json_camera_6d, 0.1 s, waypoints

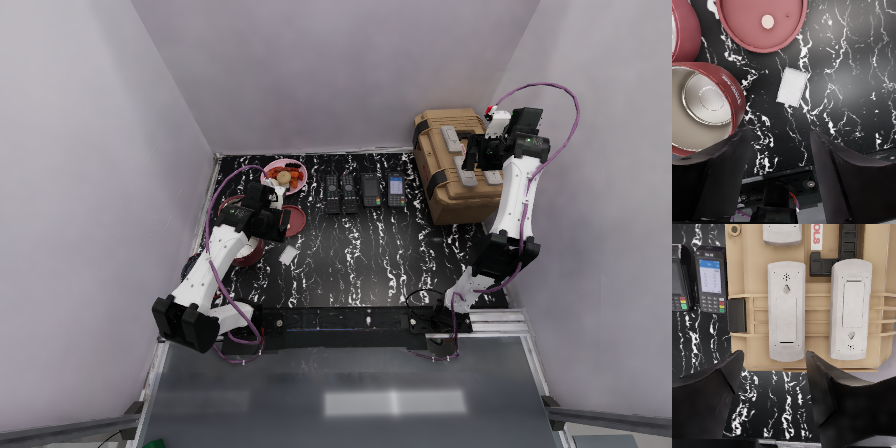R 428 -181 856, -4 -21 98, 100 -5 3, 61. L -196 30 877, 12 2 99, 97 22 -13, 60. Camera 952, 0 -50 -86
{"right": {"position": [0.428, -0.181, 0.856], "rotation": [-0.046, -0.975, -0.216, 0.998, -0.053, 0.029], "gripper": 0.061}, "left": {"position": [-0.196, 0.030, 0.877], "rotation": [0.223, -0.975, -0.007, 0.967, 0.222, -0.125], "gripper": 0.060}}

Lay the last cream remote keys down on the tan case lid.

{"done": true}
